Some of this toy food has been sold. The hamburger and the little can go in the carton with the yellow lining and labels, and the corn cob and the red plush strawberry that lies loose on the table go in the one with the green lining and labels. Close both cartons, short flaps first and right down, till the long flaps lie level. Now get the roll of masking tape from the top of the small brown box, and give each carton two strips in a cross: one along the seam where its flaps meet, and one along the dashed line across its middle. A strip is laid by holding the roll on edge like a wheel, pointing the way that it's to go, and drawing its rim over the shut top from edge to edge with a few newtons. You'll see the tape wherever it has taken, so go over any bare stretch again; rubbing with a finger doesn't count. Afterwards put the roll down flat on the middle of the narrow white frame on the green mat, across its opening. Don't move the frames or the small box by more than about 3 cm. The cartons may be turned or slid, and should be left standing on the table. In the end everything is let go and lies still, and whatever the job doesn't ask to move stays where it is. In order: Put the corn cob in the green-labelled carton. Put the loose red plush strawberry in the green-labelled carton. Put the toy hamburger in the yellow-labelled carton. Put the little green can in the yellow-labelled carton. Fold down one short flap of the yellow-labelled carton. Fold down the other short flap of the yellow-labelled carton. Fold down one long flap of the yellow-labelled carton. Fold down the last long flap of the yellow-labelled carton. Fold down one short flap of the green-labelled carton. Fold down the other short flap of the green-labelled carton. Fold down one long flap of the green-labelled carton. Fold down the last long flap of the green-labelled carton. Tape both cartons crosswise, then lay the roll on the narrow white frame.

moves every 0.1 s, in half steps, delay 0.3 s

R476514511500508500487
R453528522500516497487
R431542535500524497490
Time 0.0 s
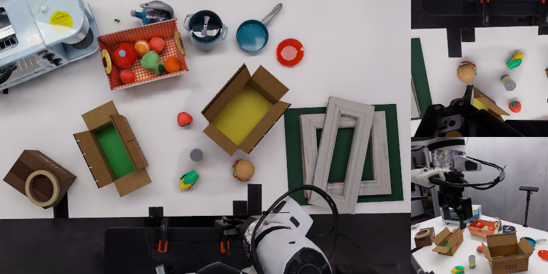C587 R526697214488599503401488500088e496617099

R420548541500528497500
R416552542500530497500
R419550542500530497500
R419550542500530497500
R420550544500530497500
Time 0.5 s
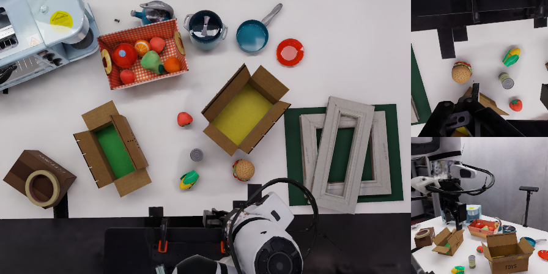C587 R517702218489599503401489510075e495616101

R421550542499530499500
R421550542499530499500
R420550544499532499500
R420550544499532499500
R417552544499530499500
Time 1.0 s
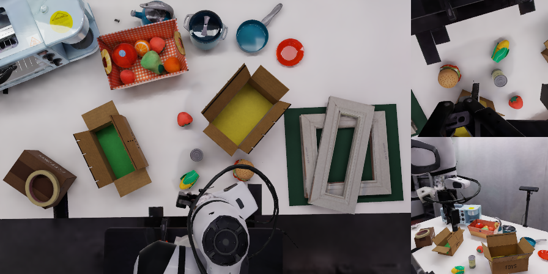C587 R502711225492600504404491526075e494613107

R417552544499530499500
R417552544499530499500
R417552547497532500500
R416550548497532500500
R416546551497530500500
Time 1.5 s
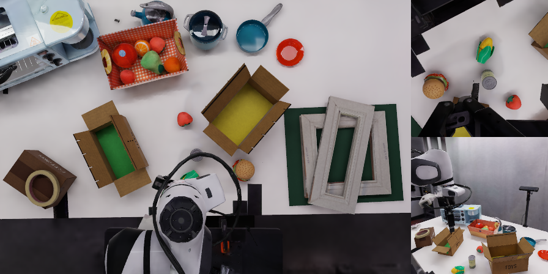C587 R488720231495600505410494543075e492609117

R413546554496530502500
R411546554496530502500
R409548555497532503500
R409550555496532502500
R411552554496530502500
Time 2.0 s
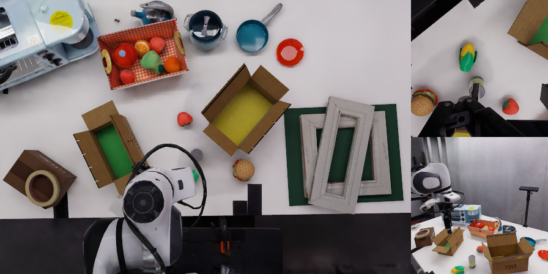C587 R473730238498600505420496559075e490606133

R415550555496530499500
R418552558496530499500
R418552558496530499500
R418552558497530500500
R418552558497530500500
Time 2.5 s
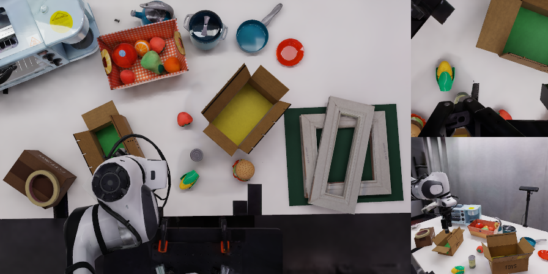C587 R458738243499600503430497572075e488606148

R415552558497530500500
R414552557497530500500
R413558554496528502500
R416566551496528502500
R440566543499520501500
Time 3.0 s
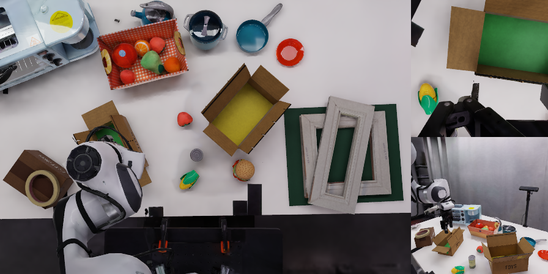C587 R445747251501600502444499583075e487610166

R463566534500514500500
R484562526500508500500
R494556522
R507536525
R517518529
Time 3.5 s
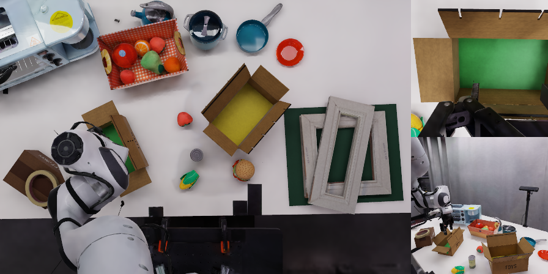C587 R433758255500600499454501589075e485616181

R524506533
R531498534
R537498536
R544498537
R549498539
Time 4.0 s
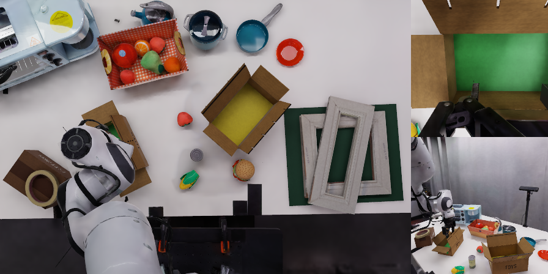C587 R436764258500600499457501590075e485620186

R550498537
R547498535
R544498535
R534468528
R524438524
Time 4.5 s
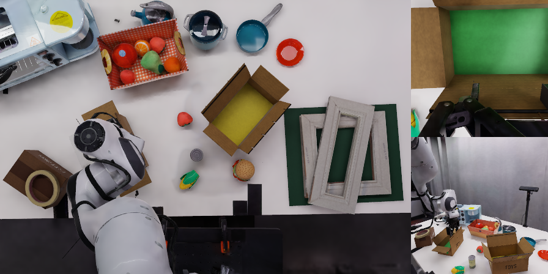C587 R444764262501600499457501590075e487620187

R518414519
R515396511
R511414502
R507440495
R505468491
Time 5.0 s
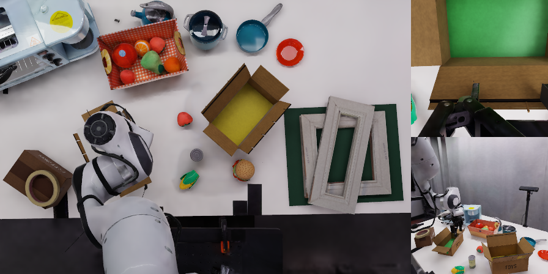C587 R449758266500600501457500590075e489618185

R504486490
R504492490
R504492493
R504492496
R501492499
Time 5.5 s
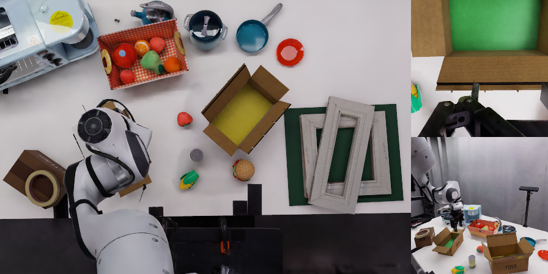C587 R450750267500600500456500590075e489615179

R501494499
hold
hold
hold
hold
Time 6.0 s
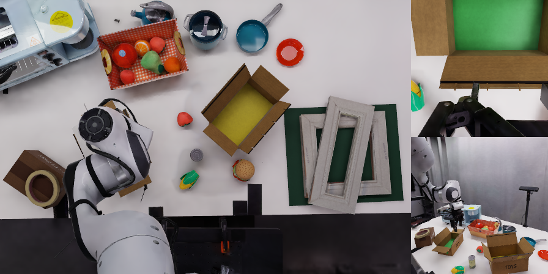C587 R450749266500600500456500590075e489614179

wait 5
R507502498500498500500e500498497
R529510486501494499500e502494489
R562520467500486497500e506488476
R598528446500480497500e508480461
R624534426501474499500e512476446
R638534407504472498500e514472431
R639532391506470500500e515470421
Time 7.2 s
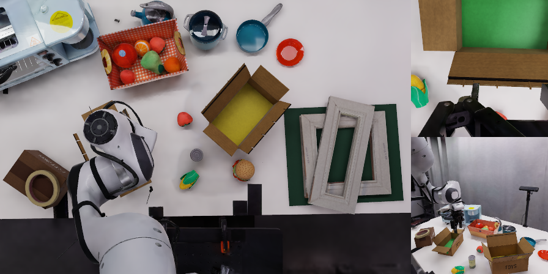C587 R457752262501600498451503587075e490613176

R629526379507470501500e516470414
R613522376506470503500e516472414
R595516384506472503500e514476419
R572510403507478504500e512482430
R544502434507484504500e510486447
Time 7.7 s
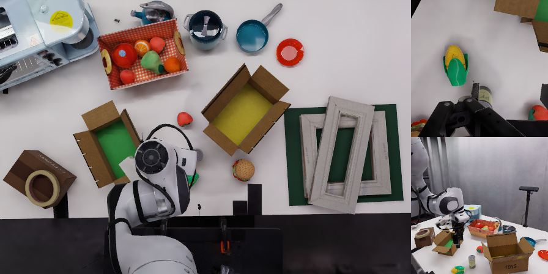C587 R482760243501600497436503577075e493610167

R517496467507490501500e505492464
R501494490507494501500
R494494503506496500500
R495496509506496500500
R498498511
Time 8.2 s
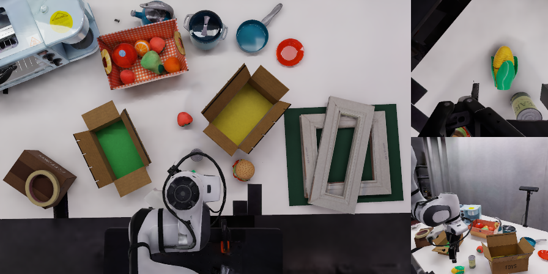C587 R492762229500600498430502571075e495607158

R499498510
R500498508
R500500506
hold
hold
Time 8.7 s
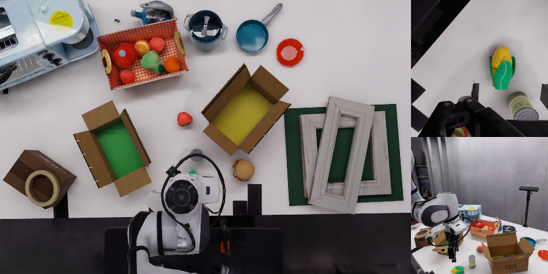C587 R491761230500600500429500570075e495607157

hold
hold
R500532500
R499560501
R499590501
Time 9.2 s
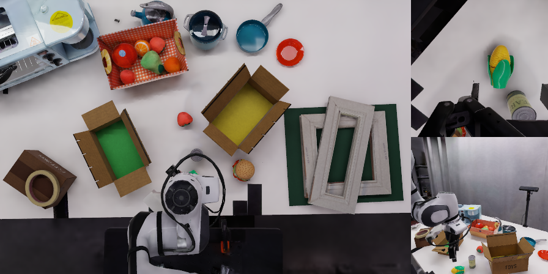C587 R491761230500600501429500570075e495607158

R497610503
R497608506494504500500
R498600509494504500500
R497586516494504500500
R497578519
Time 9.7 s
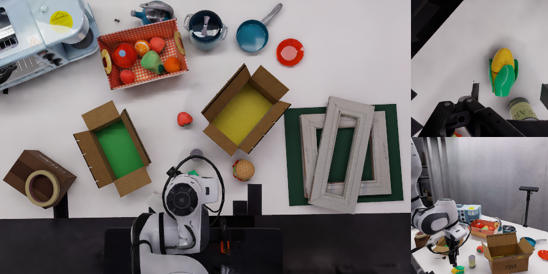C587 R491770230500600502428499569075e495610168

R495562517
R497550516
R495534514
R495522514
R496514513500504500460
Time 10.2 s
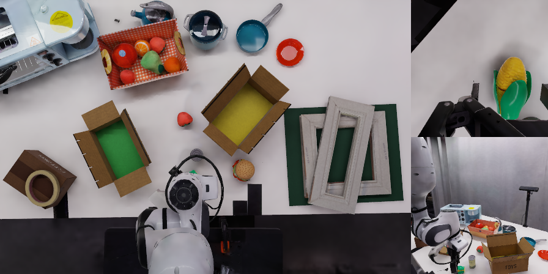C587 R492782229500600500427500569075e494617183

R495512512500504500460
R496510510500504500460
R495510509500504500460
R496508507500504500460
R497508503499502499460
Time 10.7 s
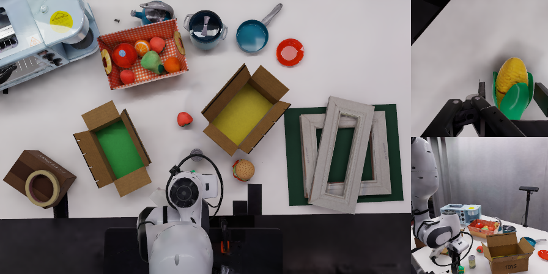C587 R491785230500600500428500569052e494619187

R499508501499502499460
R499508499497502500460
R500508497
R500508497
R500508497
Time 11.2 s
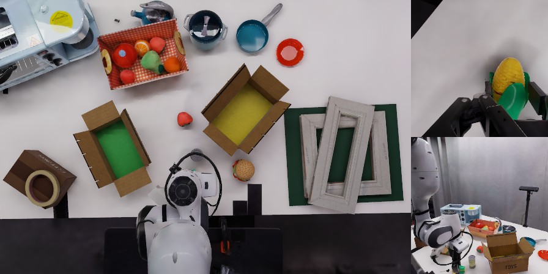C587 R491785231500600501429500570048e493619187

R500508497
R500464497499504501490
R500418497499506501490
R500374494500508503490
R498338493500510503490
R488322492502512504490
R477322487502512504490
R478370477502508504490
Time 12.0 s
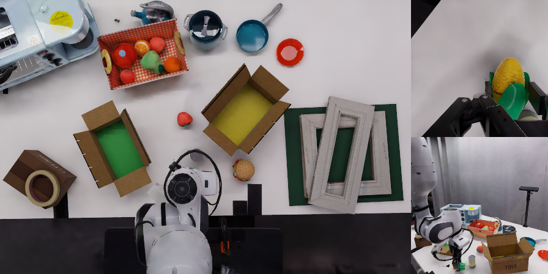C587 R491778234500600500430500572048e494616180

R484420470500506503490
R491464465
R494488465
R494496471
R493494475
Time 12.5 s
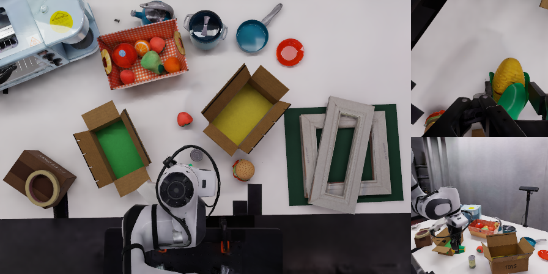C587 R489754236500600503434497575048e494606154

R496492480
R501490487
R504490493
R504494498
hold
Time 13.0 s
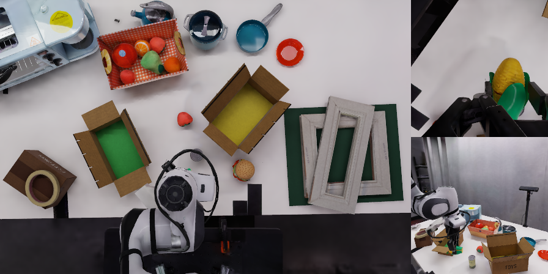C587 R487754233499600501435498576048e494606152

hold
hold
R500504503
R500504503
R500504503
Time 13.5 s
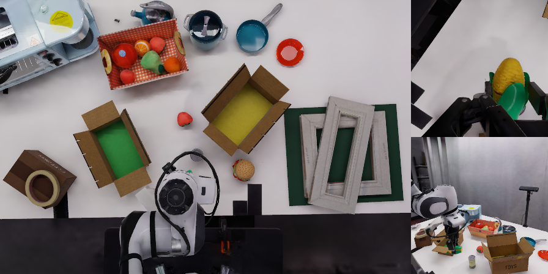C587 R488753232499600501435498576048e494606149

R499504501
R499504501
R499504501
R500504503
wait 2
R499500504
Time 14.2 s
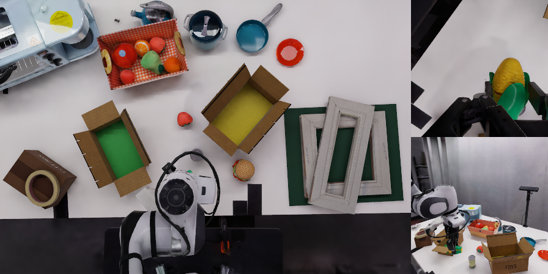C587 R488753232499600501435498576048e494606150

R500498506
R500498506
R474472520503504500490
R449446532504506501490
R426448540503510503490
R410460543501512501490
R406476539501514501490
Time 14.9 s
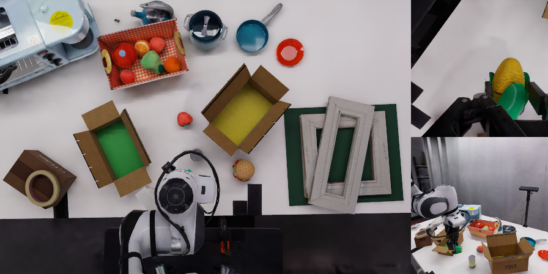C587 R486752234498600502434497576048e494606150

R406492539500514500490
R407504540499514501490
R409510544497512500490
R409512547497512500490
R409512550499512499490
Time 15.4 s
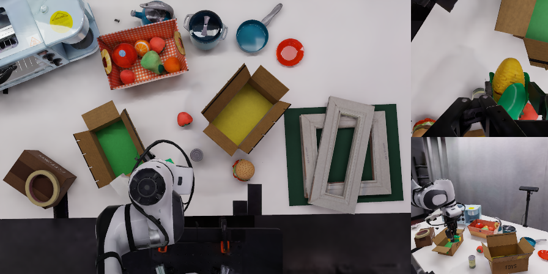C587 R472746242497600505438494578048e492606151

R412512550499512499490
R412512550500512497490
R413510551500510497490
R413510551500510497490
R413516551501512499490
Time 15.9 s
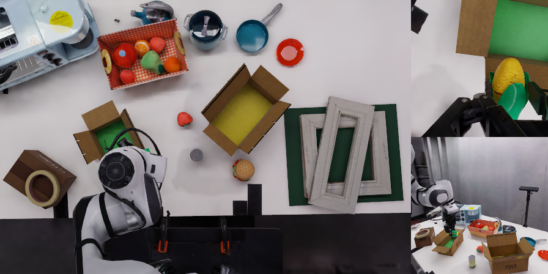C587 R455747250495600506442493581048e489608161

R413520551500512497490
R416526548500514497490
R428548543500512497490
R442568537500512497490
R456582533503512497490
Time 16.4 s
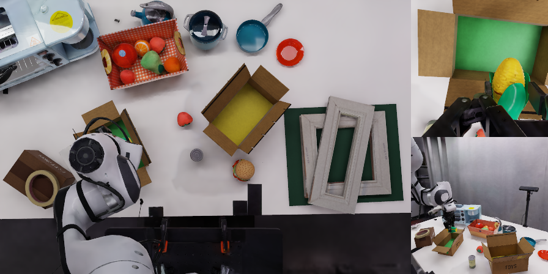C587 R439749259494600507446491584048e485612172

R473594530504512498490
R484600523506512497490
R491602519506510497490
R492600517506510497490
R491596516506508497490
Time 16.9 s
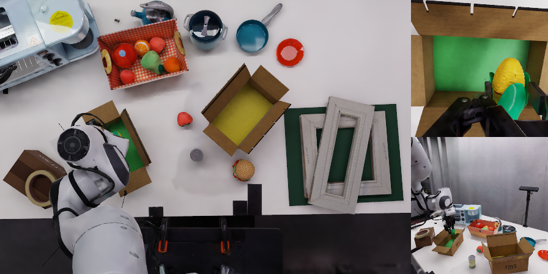C587 R430763264494600507452491587048e480621186

R491578516506506497490
R492562515506504497490
R492540515506504497490
R494524513506504497490
R495508512506504497490
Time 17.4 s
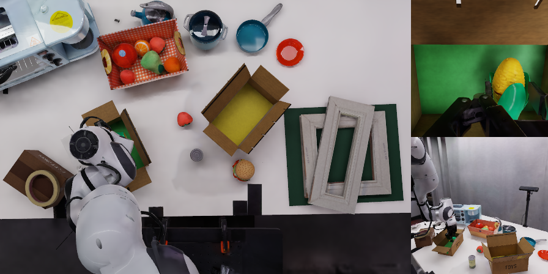C587 R429779264495600507455491589048e475629195

R500500500500500500490
hold
hold
hold
R500500497500500500514
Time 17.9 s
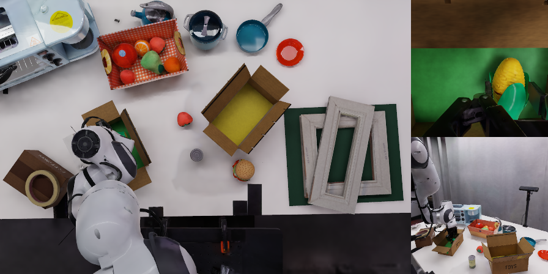C587 R429783265495600507455491589048e474632198

R500500497500500500513
R500500497500500500513
R499500499500500500506
hold
hold
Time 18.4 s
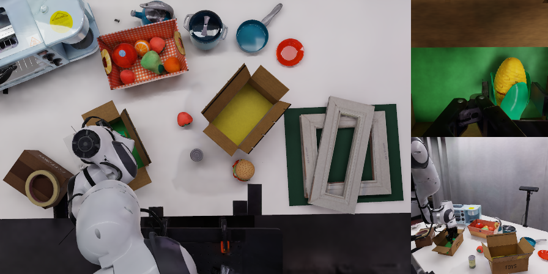C587 R429783265495600507455491589061e474632198

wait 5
R501454499
R503410497
R505368494
R513340485
R517330475
R522330466
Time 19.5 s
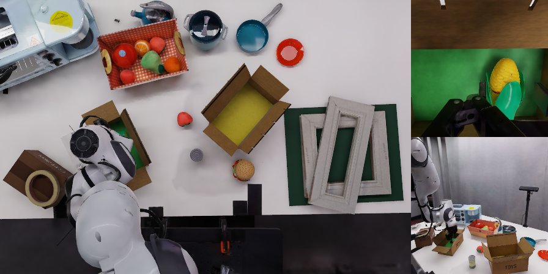C587 R428776267494599508456490589060e476628194

R522346464
R524360465
R521408468
R520450472
R517484475
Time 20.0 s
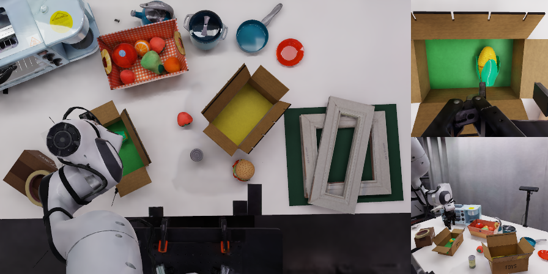C587 R428749267494599508456490589060e481617181

R515500478
R512502481
R509498487
R505494491
R503492494
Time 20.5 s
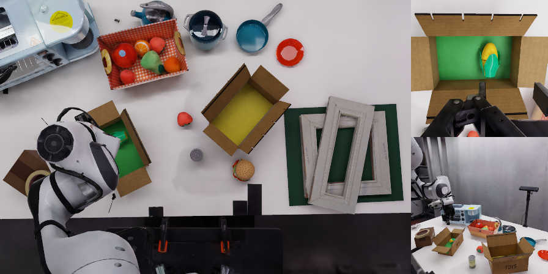C587 R430741264495600508455491589060e483613173

R501494499
R500496500
hold
hold
hold
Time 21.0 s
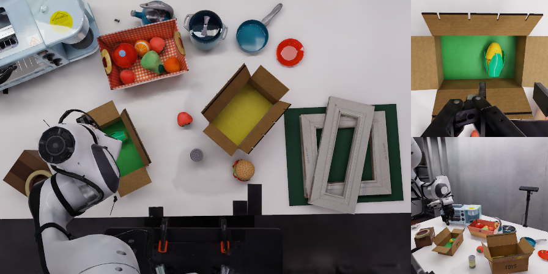C587 R430740263495600507455491589060e483612172

hold
R528514520497502500500e502506515
R606542561496508499500e514518545
R710580604491514495500e531536582
R687576594493512496500e526534578
R739600603491514495500e536550600
R742604590491514495500e540558604
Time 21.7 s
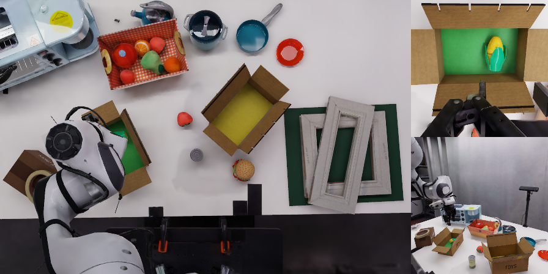C587 R438742266495600506457492590060e485613173

R675580572496508496500e528548582
R639568558498506496500e523544570
R563542544e508532548
R520524534
R499514528
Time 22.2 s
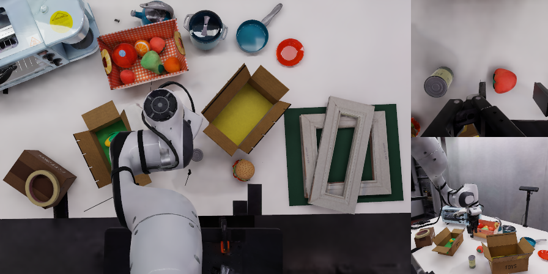C587 R485757278499600499466501594060e492618185

R496508526
R497508521
R501508514
R503508508
R504504504
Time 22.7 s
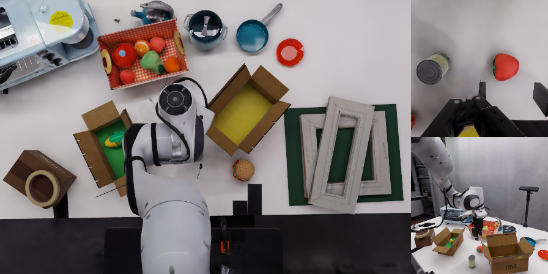C587 R488759281500600499465500594060e494621189

hold
hold
R500496497
R498498496
R498498496
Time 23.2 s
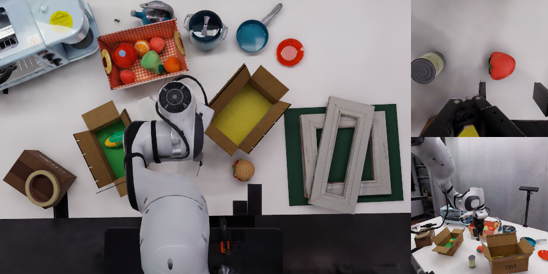C587 R488761283500600500465500594060e493622191

R498498496
R500498497
R501498496
R501498496
R501498496
R501498496
R501498496
R501498496
R501498496
R501498496
R501498496
R501498496
R501498496
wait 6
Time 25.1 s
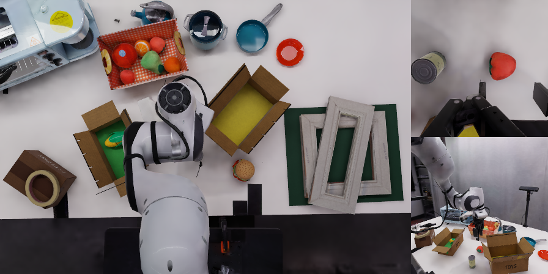C587 R488760282500600500465500594060e493621190

R499530501500500500515
R497560503500500500515
R495588506500500500512
R493610510
R494608513
R494600516
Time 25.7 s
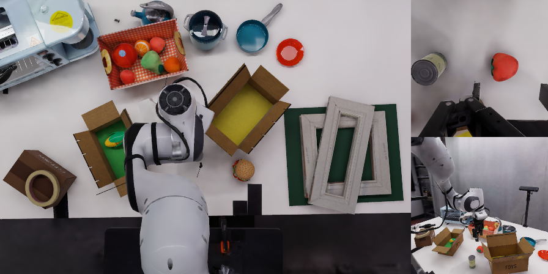C587 R488764281500600500465500594076e493623192

R492578520
R493562526
R493552526
R493548526
R493538523
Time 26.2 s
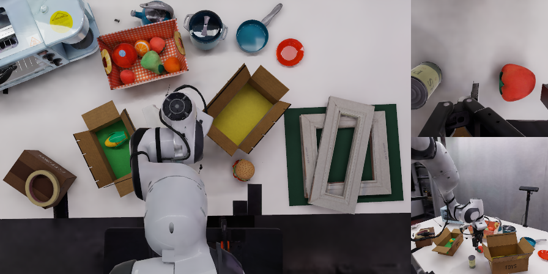C587 R488779279500600499465501594076e492630200

R493530523
R494522522500500500460
R494516522500500500460
R492514520500500500460
R492516517500500500460
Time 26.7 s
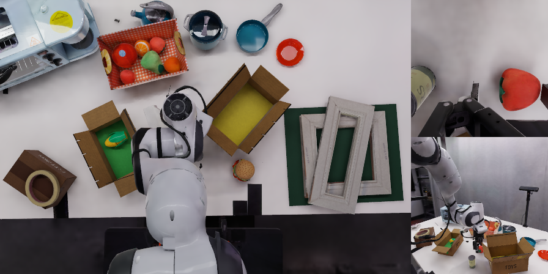C587 R488784280500600499465501594072e492633203

R494518513500500500460
R495516506499500501460
R496512502500500500461
R496510502500500500461
R496510502500500500461
